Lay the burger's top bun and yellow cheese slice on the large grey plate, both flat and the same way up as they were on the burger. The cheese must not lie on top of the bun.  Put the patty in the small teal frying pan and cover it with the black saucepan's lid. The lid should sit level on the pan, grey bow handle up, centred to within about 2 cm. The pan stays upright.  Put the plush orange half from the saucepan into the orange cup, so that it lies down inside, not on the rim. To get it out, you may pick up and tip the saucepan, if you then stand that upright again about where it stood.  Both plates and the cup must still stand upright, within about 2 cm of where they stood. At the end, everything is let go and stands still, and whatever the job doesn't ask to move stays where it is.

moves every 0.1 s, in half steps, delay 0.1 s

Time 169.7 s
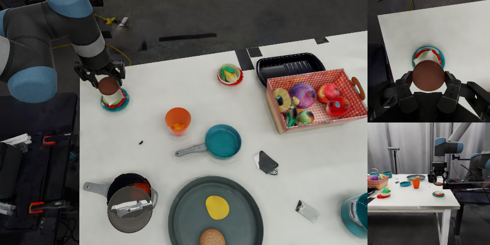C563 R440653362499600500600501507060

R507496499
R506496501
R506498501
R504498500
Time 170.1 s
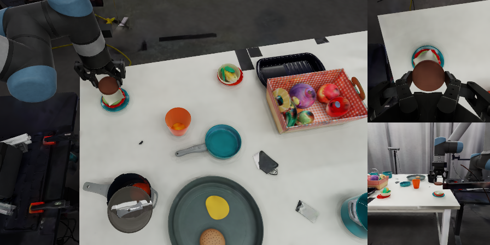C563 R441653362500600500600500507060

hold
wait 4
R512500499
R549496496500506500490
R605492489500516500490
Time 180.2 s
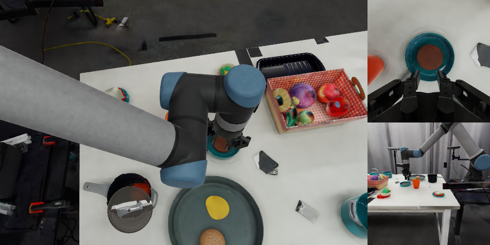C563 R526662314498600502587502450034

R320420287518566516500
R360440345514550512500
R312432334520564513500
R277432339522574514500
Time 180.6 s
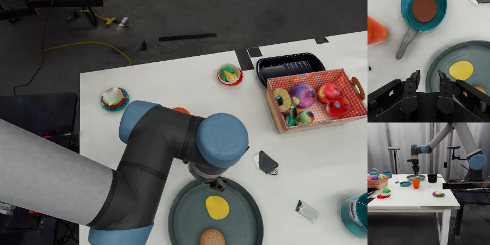C563 R508653289493599509572511431034

R313444375519560510500
R297448392521566511500
R310458419520560508500
R341468442517552507500
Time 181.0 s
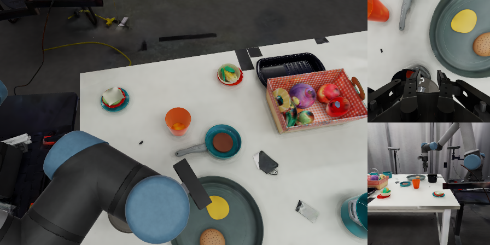C563 R484646272492598519550521416034

R386478463512536504500
R429486481507524504500
R462492491504512502500
R479494496502506501500
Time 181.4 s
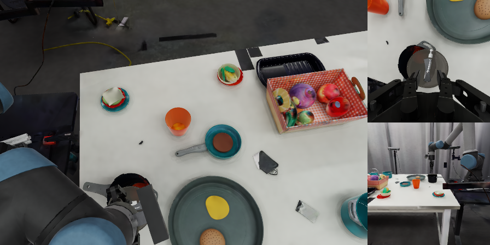C563 R469644267494596526534526410034

R489496499
R494496499
R497498501
hold
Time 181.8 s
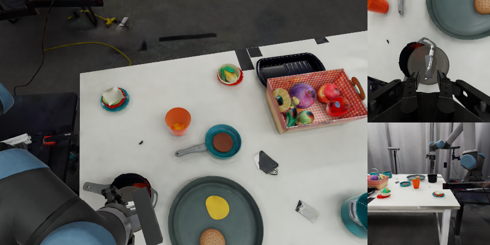C563 R467643266494596526533527409034

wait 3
R503510504500502500500
R503520506500506500500
R504530509500506500500
R503536511
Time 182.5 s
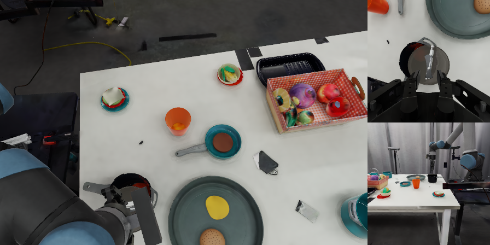C563 R467644267495596527532527409034

R501540512
R501542512
R499538511
R500530509
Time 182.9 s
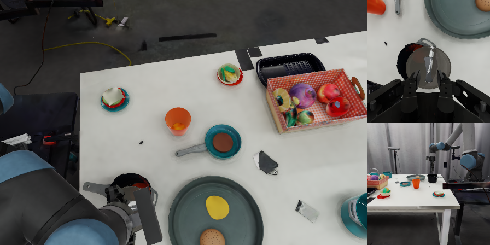C563 R467648268495596527530527409034

R501524507
R500518504
R500514504
R501510503
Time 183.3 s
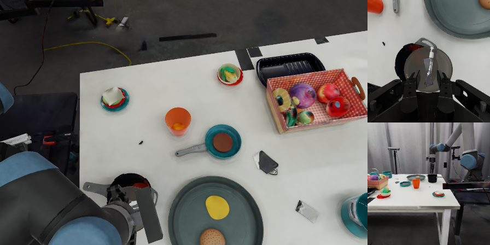C563 R467651268495596527530527408034

R501508503
R501506503
R501506503
R501504503
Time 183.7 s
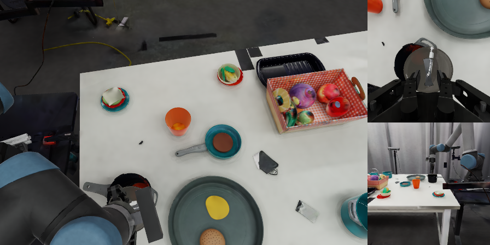C563 R467651269495596527530527408034

R500504500500500500466
R500502500500500500466
R500500500500500500466
hold
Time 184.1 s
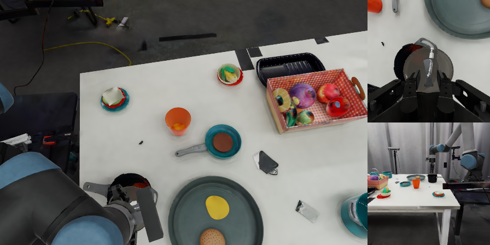C563 R467652269495596527530527409027

R500498500500500500479
R500498500500500500488
R500498500500500500488
R500498500500500500488
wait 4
R501490498
R502480496
R504470497
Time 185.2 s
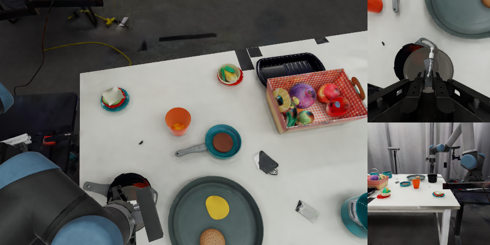C563 R467652269495596527530527409012

R505462496
R506460497
R507458499
R510458503
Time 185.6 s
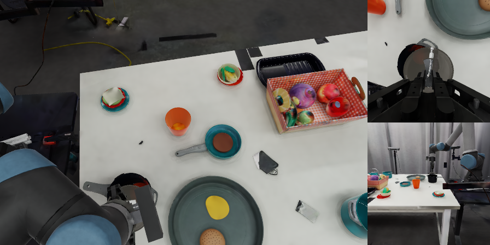C563 R467648269495596527530527409012

R512458504
R510468503
R508478502
R506486501
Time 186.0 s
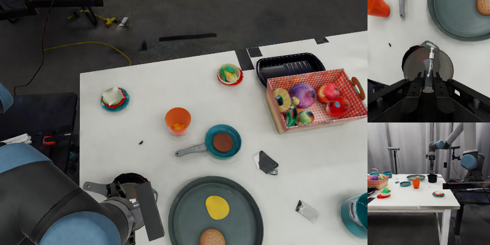C563 R468643269495596527530527409012

R504492500
R503496499
hold
hold
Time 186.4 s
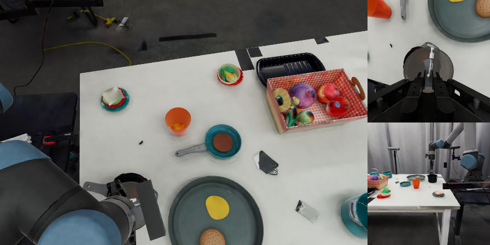C563 R469642269495596527530527409012

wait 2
R508504502500494500490
R534506509497478496490
R573512520493454492490
R619518540489426487490
R664528566487398482490
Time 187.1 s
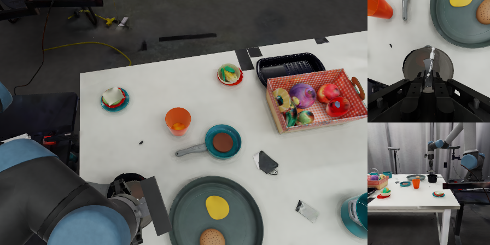C563 R473642270494597525538526411012

R700540600484376478490
R726552638483358477490
R679544619485386481490
R681554646485382481490
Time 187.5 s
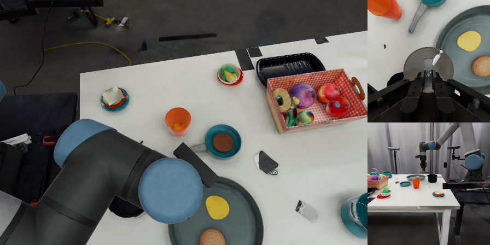C563 R495646280493598516576516437012

R676560673485380481490
R635550643488406485490
R633558664487400486490
R621558669489404487490
